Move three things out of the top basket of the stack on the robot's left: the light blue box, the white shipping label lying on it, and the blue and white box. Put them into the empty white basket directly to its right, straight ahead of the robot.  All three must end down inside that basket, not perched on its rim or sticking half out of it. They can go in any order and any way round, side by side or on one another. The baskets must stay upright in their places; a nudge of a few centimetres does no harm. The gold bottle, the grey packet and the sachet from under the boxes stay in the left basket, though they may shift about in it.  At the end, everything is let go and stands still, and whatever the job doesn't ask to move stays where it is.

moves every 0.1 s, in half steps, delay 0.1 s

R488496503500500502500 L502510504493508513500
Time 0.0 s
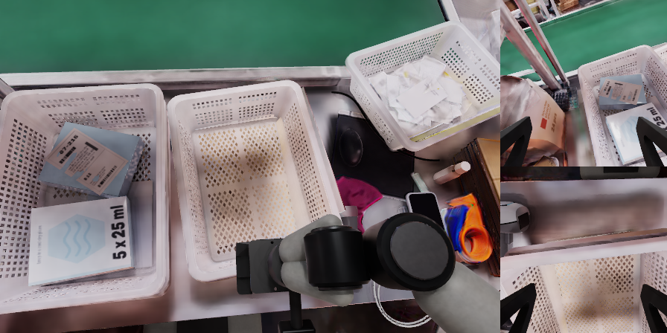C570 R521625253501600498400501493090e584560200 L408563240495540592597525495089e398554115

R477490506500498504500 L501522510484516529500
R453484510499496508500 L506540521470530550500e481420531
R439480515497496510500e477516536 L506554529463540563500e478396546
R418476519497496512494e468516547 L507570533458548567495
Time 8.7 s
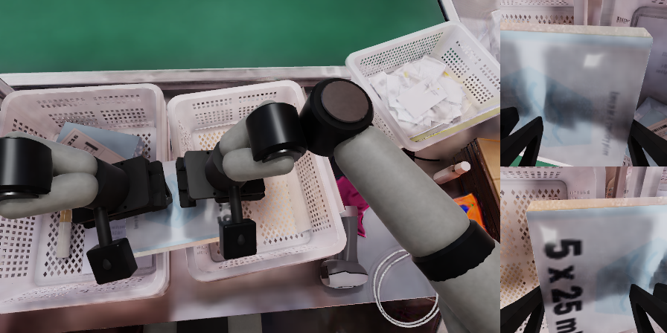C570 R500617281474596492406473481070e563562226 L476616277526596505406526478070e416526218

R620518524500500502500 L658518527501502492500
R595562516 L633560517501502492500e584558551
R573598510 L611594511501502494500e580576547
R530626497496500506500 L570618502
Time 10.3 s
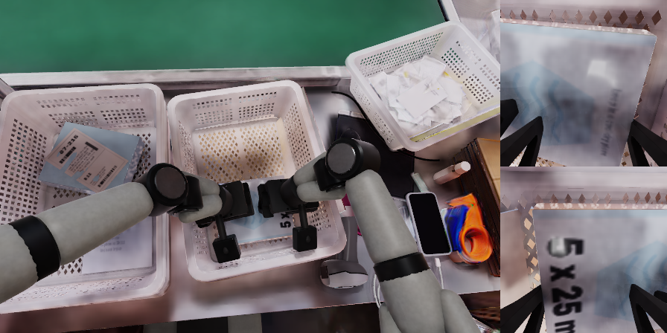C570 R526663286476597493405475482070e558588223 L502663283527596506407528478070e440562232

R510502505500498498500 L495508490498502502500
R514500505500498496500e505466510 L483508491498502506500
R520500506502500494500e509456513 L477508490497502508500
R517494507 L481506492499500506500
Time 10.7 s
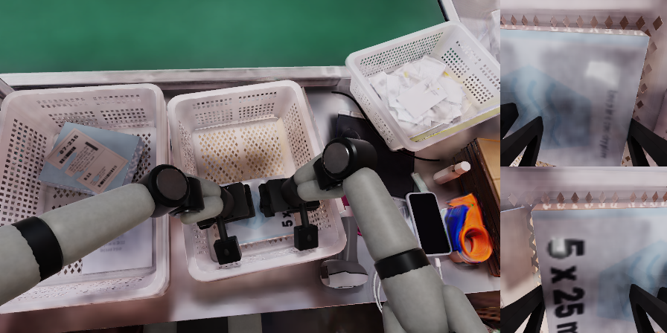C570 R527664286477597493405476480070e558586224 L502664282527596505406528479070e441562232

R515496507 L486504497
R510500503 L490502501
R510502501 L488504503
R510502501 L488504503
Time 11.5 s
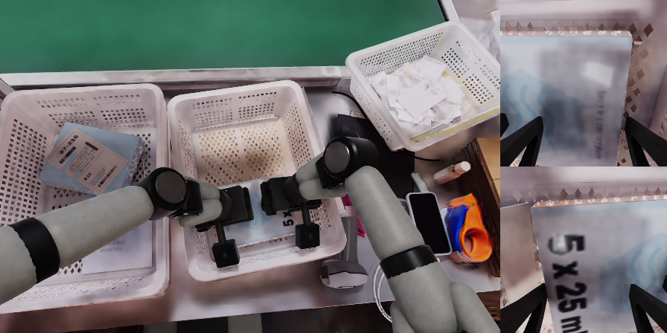C570 R528663287478597494405477480070e559583224 L502664281526596505406527479070e440562232

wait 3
R502496500 L498498500
R504492500 L496494498500500502500
R504480500500500498500 L496480500
R502470500e509456507 L498468502500500504500
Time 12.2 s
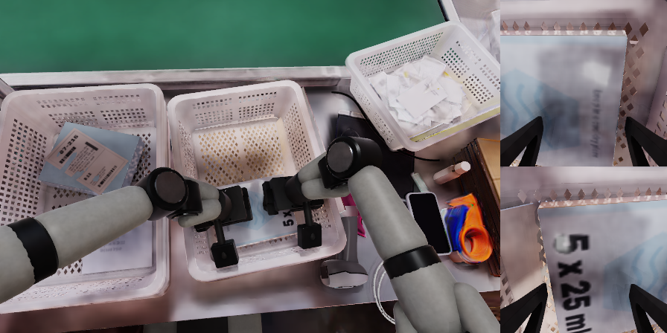C570 R529662287478597494404477481070e560580225 L501663280525597504406525479070e439560232

R500450502e513438509 L500448504
R505430510 L500436504
R511406513 L500412504
R505392506 L495396508
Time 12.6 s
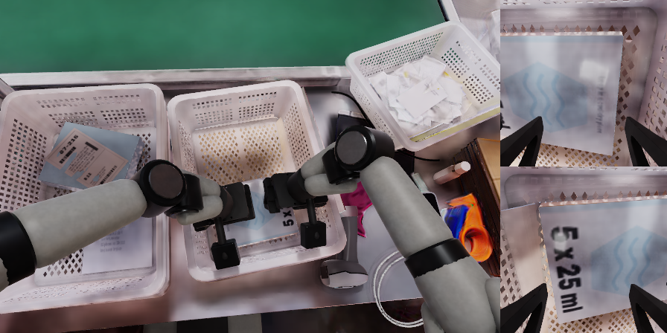C570 R528650287478597494404477482070e563569225 L501652279523597503405523479070e437551231

R492376503 L487370515
R483362509504500498500 L476358518504502498500
R444376517510500501500 L433378529510502501500
R414402523514502503500 L400404540514502503500
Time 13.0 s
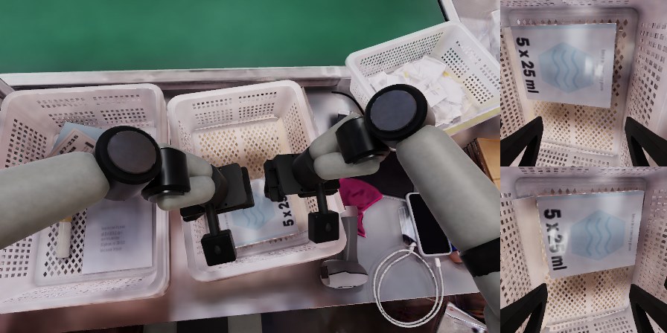C570 R524626288478597496404477482070e563555225 L496627282523597506405524481070e430537228

R382450522514502505494 L372448545514502503504
R364480521515500507494 L363480549516504503500
R356496518515500507495 L360500544514506503507
R358500514513502507500 L359498548514504501505
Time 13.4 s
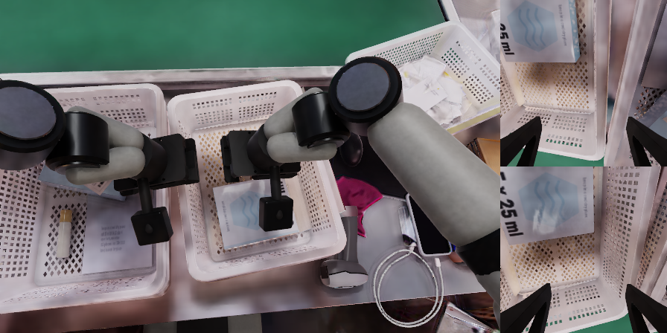C570 R500620293474596507405475482063e558548228 L471621291521597515404523486074e421530223

R358498516513502507500 L362498547514504501505e469500487
R356498514513500507500 L364500543514504501500e475506490
R354500514513500507500 L366498541516504501500
R353504512513500507500 L368500541514504501500
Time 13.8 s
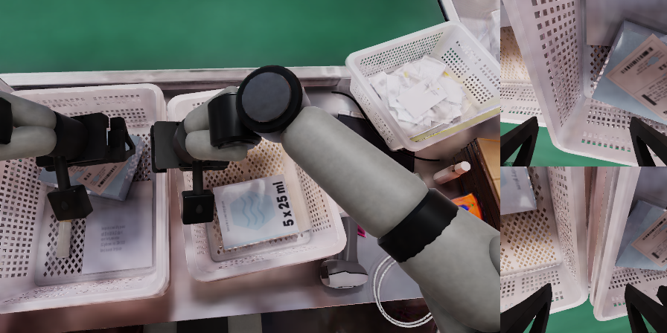C570 R473619298469594518406472483062e548553234 L443620300519595525403522492078e416531221

R357512510513500507494e429556532 L370510539512504501505
R360518512514502505495e421560528 L376516542514504501505
R393546509508502505500 L411546527508504499500
R421566503506500504500 L441572515504502498500
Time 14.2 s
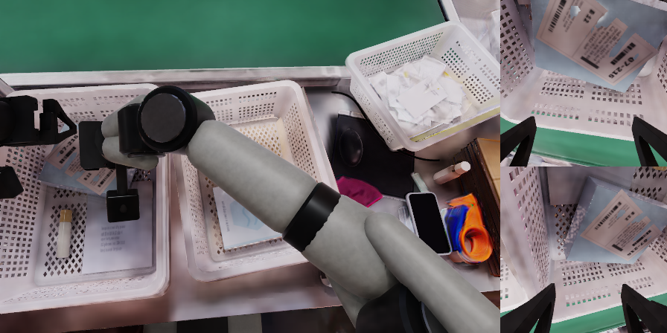C570 R448624300467591526406472480056e536562239 L417623309517592534402520496082e413538222

R460568501 L481578506
R480562496 L508570501
R488542495 L514542503
R490526495 L506522502
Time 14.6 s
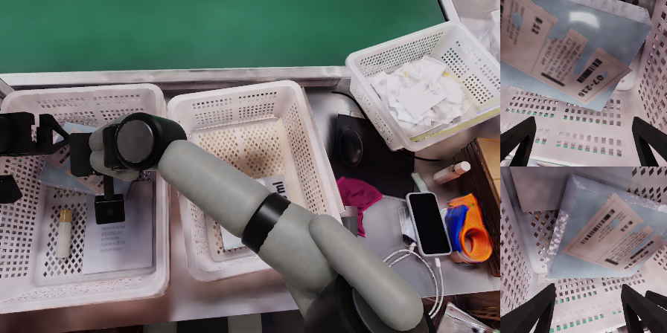C570 R444636301467590528406472482056e530569240 L414637309518593533402520497082e414546225

R490510495 L504506502e488506497
R492502495 L504500502e486502497
R494502496
R494502496 L495506494
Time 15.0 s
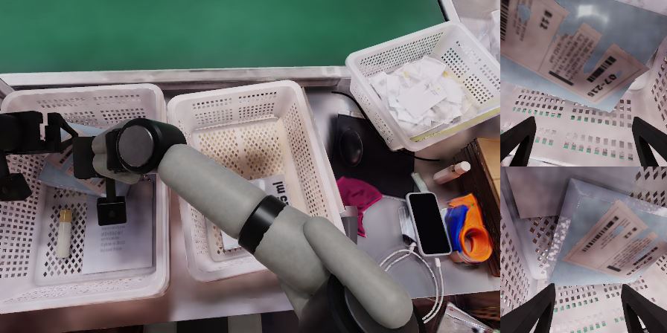C570 R444637301467590528406471481056e529570239 L416637311520591535402522498082e413548226

R494502496 L496504496
R492502495 L500502496
R494500496
R496500498
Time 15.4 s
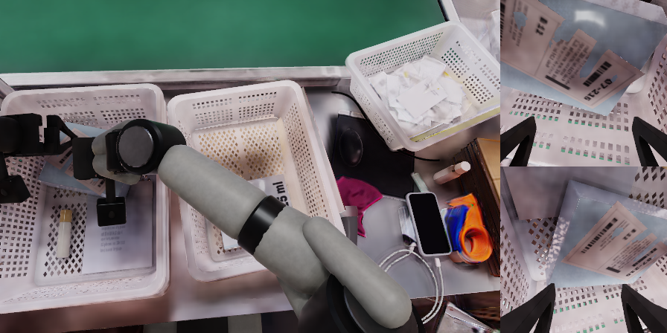C570 R443637301466590528406471481056e529570239 L415637310520592534402522498082e413548226

hold
hold
R500516504504498502500 L496518504504500500500
R499534508507498507500 L495534508508500501500
R501548506506500504500 L498544506508500501500
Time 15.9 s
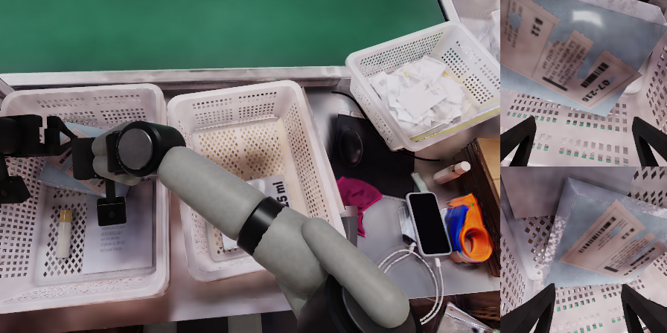C570 R442639302464588530407469479056e529572239 L415640310519591536402521498082e413550226

R502548502 L500544504
R498536502 L501536506
R494528498 L502534504e498528504
R496524498500498502500 L504526500e492522499
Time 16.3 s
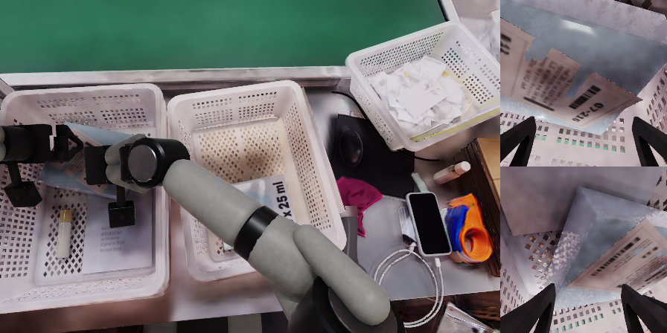C570 R443647302463588531407469479056e527575238 L414647312518591538402520499082e414555227

R498520500 L500520496500500496500
R498512500500498504500 L504512496
R494504499499498506500 L506512497500502496500
R488500501499498508500 L512502499502502494500
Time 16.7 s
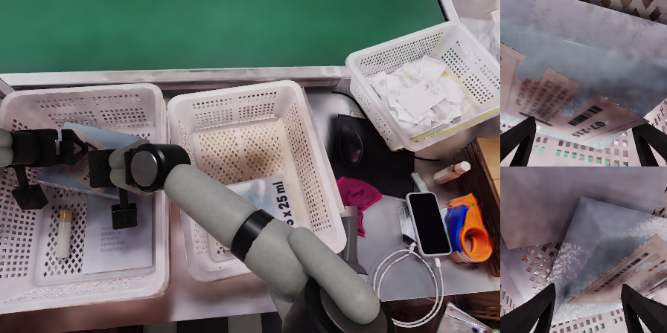C570 R442650302460587531409466478056e526577238 L415650311519591538402521499082e413557227

R480500504499498508500 L518500500503502492500
R473498508498498506500 L520496496502502494500
R473494512 L527498490e469496485
R473490512 L527498486e465494483
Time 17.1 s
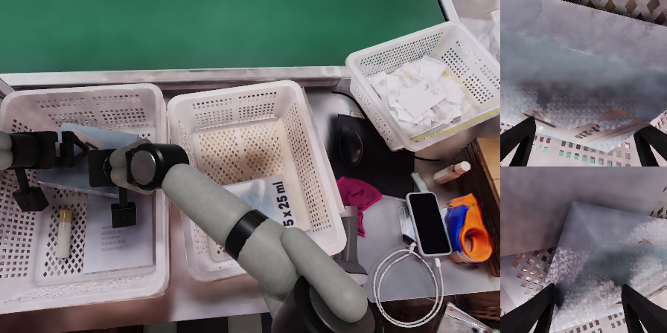C570 R440652304459586530409464478057e523578238 L415650309520590539402522499083e410557225

R477490512 L521498484
R481488514 L521498484501502494500
R481488512 L521498484499502494500
R483486507 L521496490
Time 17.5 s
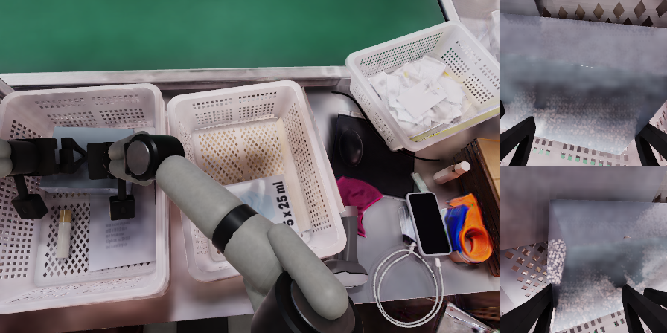C570 R439652307459586530409465478057e519577239 L415650306520590539402522499083e405555222

R482484502 L521496494
R484476499499496506500 L520488498501502494500
R484466497499496508500 L520482500501502494500
R484446497499496512500 L520466502503504492500
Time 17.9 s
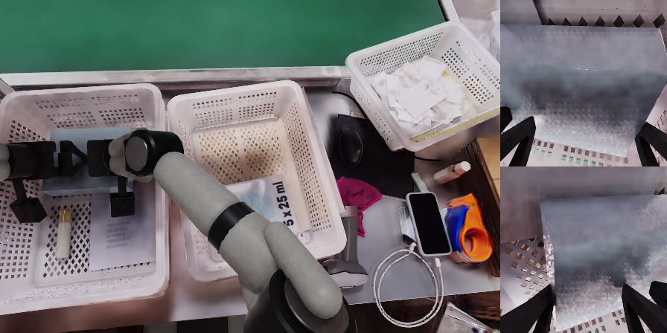C570 R439651307458586529410464478057e519576239 L416650305521590538403523498083e403554221

R484434499499496512500 L520450504503504490500
R486422501501496508500 L522432504503504492500
R488414501 L524422504501504494500
R488408501 L524414506502504494500
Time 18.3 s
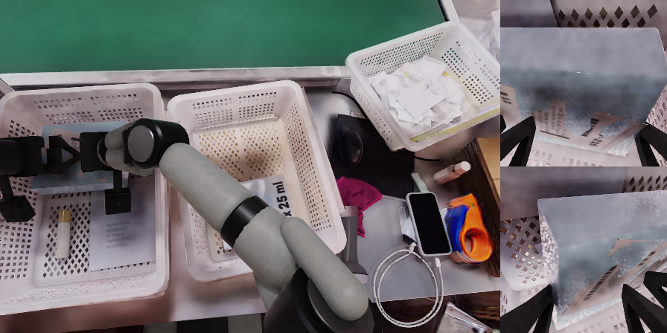C570 R439640307454584528411460477057e523572240 L415640304522590537403524499083e401548219

R488408501 L523414508502502494500e487460483
R488438501 L524446504502502494500
R488466501e500500502 L524474506502502494500
R488486497e498508500 L524492502501504494500
